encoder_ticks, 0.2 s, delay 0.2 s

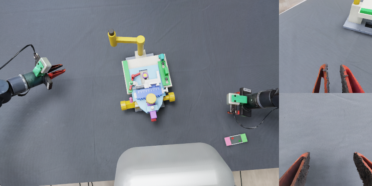R joints 13 105 -63 -4 -46 -42, 343 -349 61, 14 44 -89, 98 -20 5, 55. L joints -16 123 -103 -69 33 97, 541 320 130, 45 -78 -45, -87 -48 -3, 19. Camera 169 47 1035, 26 -3 -97, -10 -99 0
2201,3245,1334,2005,1530,1568,55,1861,3448,878,1259,2429,3149,19

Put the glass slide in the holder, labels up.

2122,3125,1427,2086,1526,1341,55,1861,3448,878,1259,2429,3149,18
